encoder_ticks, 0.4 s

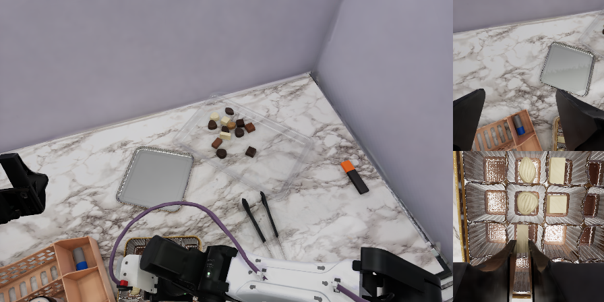R joints 55 110 73 -17 -12 -15, 240 82 63, 16 60 -79, 96 -29 -2, 13. L joints -6 84 88 -29 5 2, 434 252 336, 89 -18 -42, -19 -98 1, 87. Camera 122 -9 765, 50 -18 -85, -33 -94 0
2679,3294,2875,1853,1915,1880,13,1977,3009,3054,1723,2106,2069,87

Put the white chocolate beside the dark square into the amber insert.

2679,3295,2875,1853,1913,1880,28,1977,3009,3054,1723,2106,2069,87
